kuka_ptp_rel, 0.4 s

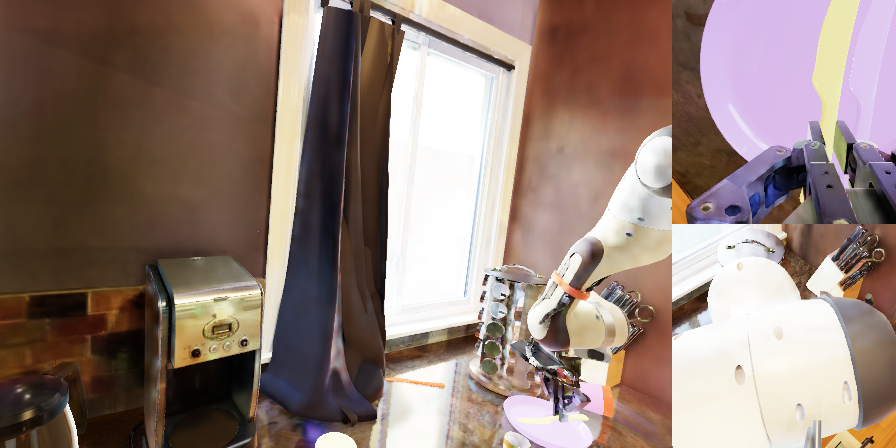R joints -9 13 -27 -145 -2 157 81, 364 -289 39, -6 -9 -99, 91 -42 -2, 15. Camera 50 619 538, 84 -54 -10, -54 -84 8

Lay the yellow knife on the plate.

PTP_REL {A1 -0.01, A2 0.00, A3 0.04, A4 -0.03, A5 0.15, A6 0.11, A7 -0.10}
GRIP(0.0)
